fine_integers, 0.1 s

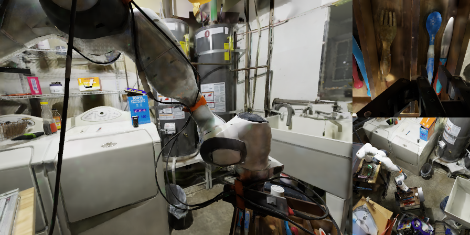R 606 -336 -160, 17 5 -98, -28 96 0, 19. Camera 180 -468 244, 68 71 -17, 71 -70 -6
60611,-33584,-15989,-4190,29320,357,1905

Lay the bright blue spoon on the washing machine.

59843,-33095,-15896,-3950,29438,416,1930
